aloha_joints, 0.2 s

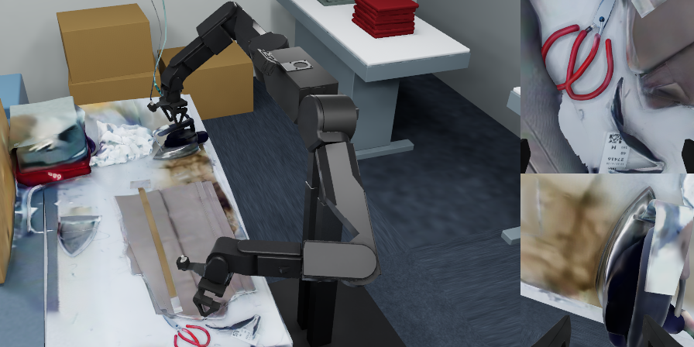R joints -77 90 114 -83 -77 24 48, 359 -578 170, 2 1 -100, 35 -94 0, 47. L joints 10 -49 -23 102 49 -10 -76, 469 309 135, 19 -14 -97, -57 -82 1, 99. Torso joints 15. Base. Camera 695 1307 1219, -28 -78 -56, -94 34 0
[0.168, -0.855, -0.402, 1.787, 0.854, -0.179, -1.335, 0.99, -1.340, 1.575, 1.993, -1.445, -1.337, 0.412, 0.833, 0.47, 0.015, 0.000, 0.000, 0.000]

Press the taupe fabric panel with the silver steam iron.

[0.168, -0.855, -0.402, 1.787, 0.854, -0.179, -1.335, 0.99, -1.340, 1.580, 1.995, -1.427, -1.343, 0.421, 0.827, 0.48, 0.015, 0.000, 0.000, 0.000]
